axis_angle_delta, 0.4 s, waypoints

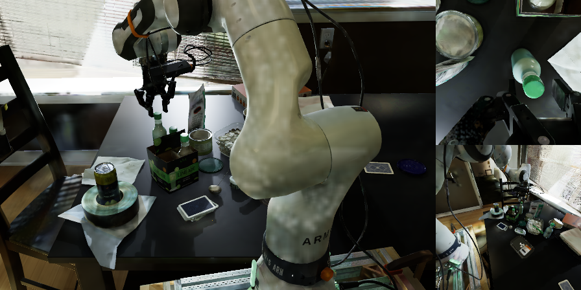R 691 212 172, -2 0 -100, -46 89 0, 50. Camera -491 229 772, 83 -15 -53, -18 -98 -1

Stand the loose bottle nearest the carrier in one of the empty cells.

position: 1.1 0.4 -2.4; rotation: 0.07 -0.95 -0.30 0.8; gripper: 1.0
